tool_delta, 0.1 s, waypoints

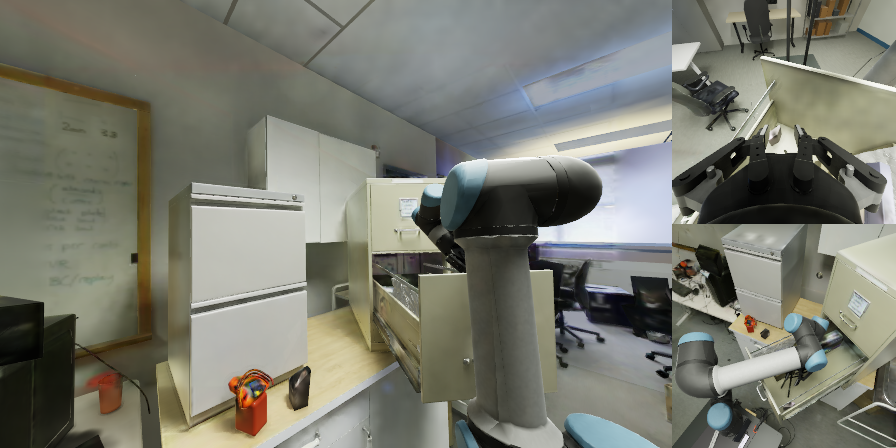R 432 148 707, 37 70 -61, -87 3 -50, 40. Camera 543, 0 -3 100, 100 2 0

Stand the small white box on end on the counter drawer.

R476494562501501500501
